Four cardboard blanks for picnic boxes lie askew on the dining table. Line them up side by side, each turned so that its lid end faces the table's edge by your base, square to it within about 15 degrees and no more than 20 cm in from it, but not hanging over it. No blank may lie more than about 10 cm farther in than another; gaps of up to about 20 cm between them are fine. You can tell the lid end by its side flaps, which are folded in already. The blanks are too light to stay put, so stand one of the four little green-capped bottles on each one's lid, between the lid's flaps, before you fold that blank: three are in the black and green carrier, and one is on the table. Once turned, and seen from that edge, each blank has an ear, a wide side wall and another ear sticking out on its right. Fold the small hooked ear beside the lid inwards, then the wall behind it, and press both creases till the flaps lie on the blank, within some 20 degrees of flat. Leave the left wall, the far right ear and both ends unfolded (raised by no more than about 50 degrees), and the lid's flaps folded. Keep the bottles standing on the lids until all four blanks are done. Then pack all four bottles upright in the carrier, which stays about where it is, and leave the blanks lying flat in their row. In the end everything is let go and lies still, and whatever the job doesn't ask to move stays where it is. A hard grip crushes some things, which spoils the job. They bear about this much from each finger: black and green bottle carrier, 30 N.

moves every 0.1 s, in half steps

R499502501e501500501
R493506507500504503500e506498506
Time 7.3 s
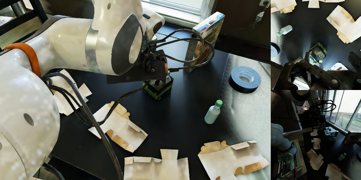C555 R507633356520596518402520502087e452554232

R486512517501508507500e511494511
R474520528503514511500e518492521
R465528541506518517500e527488530
R455534554507524521500e534486542
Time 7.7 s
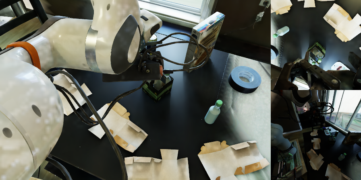C555 R504636358517597518402516507087e454553234

R446542562507530527500e538484552
R439548569506536528500e542482565
R433554575503542531500e542482576
R426558579501546533500e541482589
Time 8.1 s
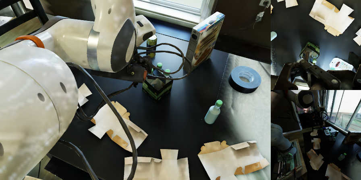C555 R494644366508598519403503524087e458551241

R422564583499552533500e537484599
R419572583496556533500e531488608
R415578582493560530500e524492615
R412584579490564530500e514496622
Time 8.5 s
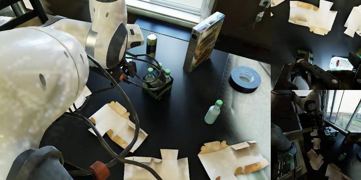C555 R481655376497599517413489549087e463549254

R409590576487568527500e504502626
R411594572486572523500e493508629
R412598568483574520500e480512630
R414602563483576517500e467520629
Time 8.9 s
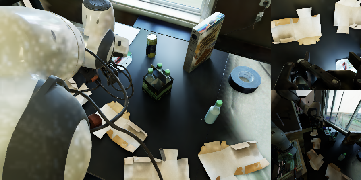C555 R467669384490599512437484576087e462550270

R416604561484578513500e457526624
R419606555483578508500e447532620
R422606549484578504500e435538613
R428604547487578501500e421542604
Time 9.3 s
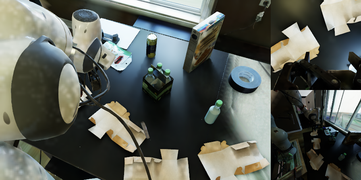C555 R454685389489599508471489595087e455554286

R436600544490578496500e412546593
R445596541493576493500e406550585
R453590538496574490500e404554573
R457584537500572489500e401556562
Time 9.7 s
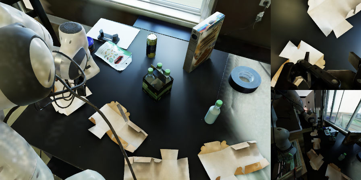C555 R445698392494600507502494600087e445559296

R465576535503568489500e401558551
R467568535506564489500e401560539
R472560534509560489500e404560531
R474552534510556487500e409558522
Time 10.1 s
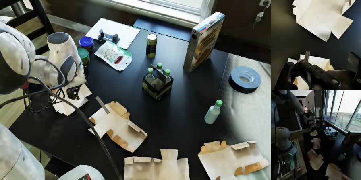C555 R439709394503600509536491593087e430567302

R479544532511552489500e415556517
R482538532513546490500e422552510
R484530530514542492500e431548504
R489522528514536492500e441542503
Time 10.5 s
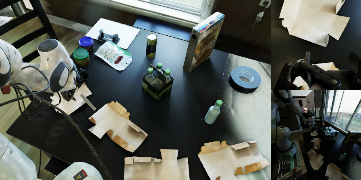C555 R436715397510599513554484582087e420574303

R489516525513530493500e449536500
R491510523510524496500e462530499
R494506520507518499500e472522500
R497502517506512500500e483514500
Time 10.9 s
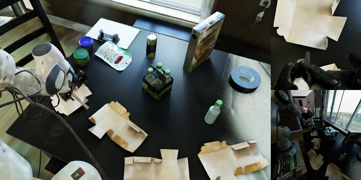C555 R434718398514598515561479576087e414577303

R500498514504508501500
R500496511504506501500
R500496511504506501500
R499496510503506503500
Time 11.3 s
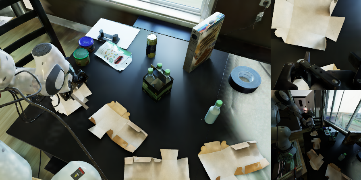C555 R435718399515598516562478575087e414578303

R499498507
R499500504
hold
hold
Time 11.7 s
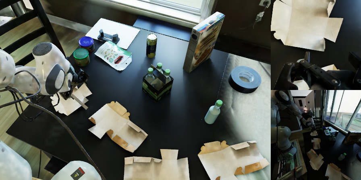C555 R434717400514598517564478574087e414578303

hold
hold
hold
hold
R501526504500500500460
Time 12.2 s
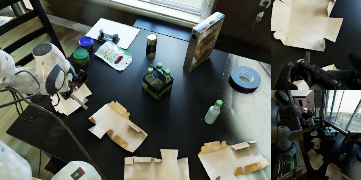C555 R434718400514598517564478574086e413579304

R504554510500500500460
R507584518500498500460
R514606525499496499460
R517592528499496499463
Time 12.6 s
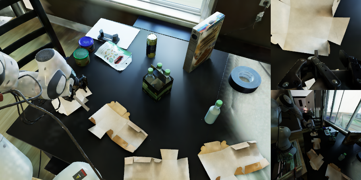C555 R435727400515598516565478572048e412584308

R518570530500494500473
R508538525501494501483
R500516517503494503494
R494502511501494504474
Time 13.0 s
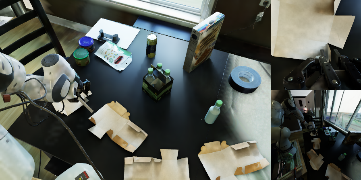C555 R437734403516597516566477572025e411591313

R493498507501492504474
R496498504500492503475
R499498504500494503485
R499498504500494503495
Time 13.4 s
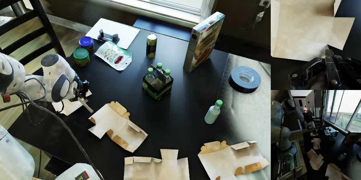C555 R436734403516597516565477572002e412591313

R499498504500494503500
R503492517500474503500
R507486530500454503500
R506486545499434504497
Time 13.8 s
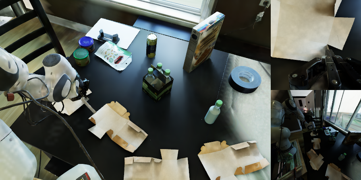C555 R437735406514597519554477581002e415591316

R501486555497420503497
R491486565497406503497
R479486572499396501497
R459488572499388501497
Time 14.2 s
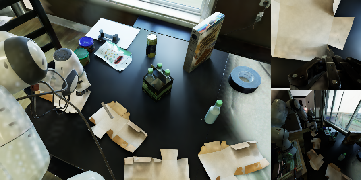C555 R436734416503597522512478597002e428590323

R445490572500382500497
R425494563499380499497
R411500552496378499497
R400508538494380497497
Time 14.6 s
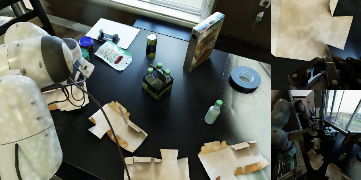C555 R427731426490597522462476589002e439590328

R394518529496382496497
R395524514496388496497
R395528503496394496497
R407530491494406494497
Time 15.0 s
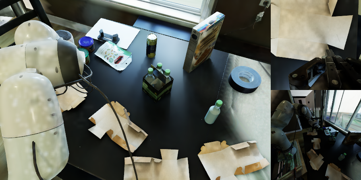C555 R411729430480597514420475554002e443595331

R417528484494416494497
R448528484494442494497
R475526486494466494497
R496526487494482494497
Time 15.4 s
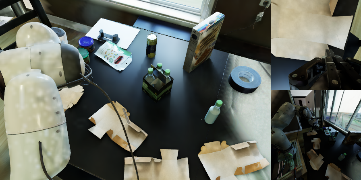C555 R399730430476597508407474525002e442599333

R506524486493488493497
R507524484493492493497
R504522482493494493497
R500518486494496494497
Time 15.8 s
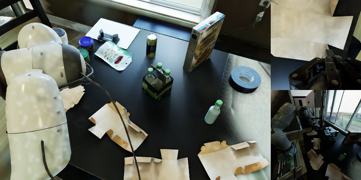C555 R400732429477597506405476522002e443600333

R499514490
R499506496
hold
hold
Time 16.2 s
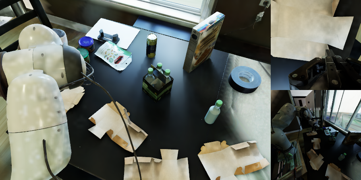C555 R400733428478597504405478521002e443601334

hold
hold
hold
hold
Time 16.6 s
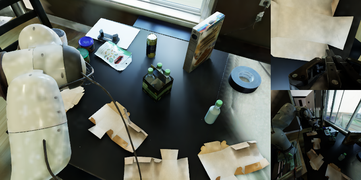C555 R400733428478598504405478522002e443601334

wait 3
R504498499
R504498499
hold
hold
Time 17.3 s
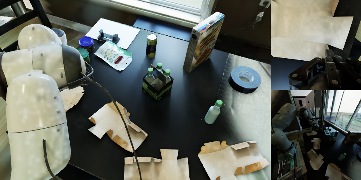C555 R400733428478598504405478522002e442601334

hold
R501498499500500500531
R501498499500500500531
R501498499501500501528
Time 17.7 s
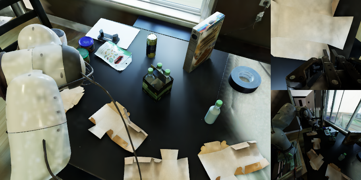C555 R400733428479598504405478522020e442601334

R499498499501500501518
R499498499501500501508
hold
R508464494
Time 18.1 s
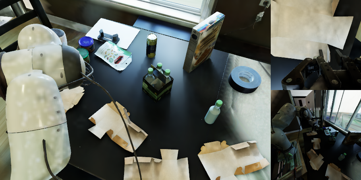C555 R400733428479598504405478522033e442600333

R517430492
R547402462499488499500
R574384432496478496500
R609410383493452493500
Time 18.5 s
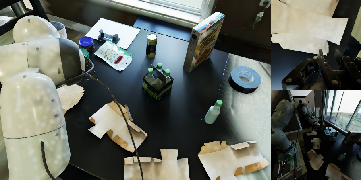C555 R403723427479598505404479519033e444593330

R635442346492430491500
R643478326492412494500
R639500322493404496500
R630504328494400500500
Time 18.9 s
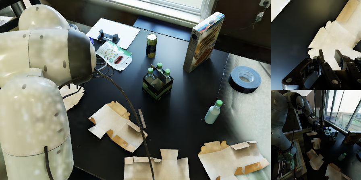C555 R427718404485599493404484479033e455577321

R623498338494398503500
R618492346496396507500
R618486352496396510500
R602484370497402511500
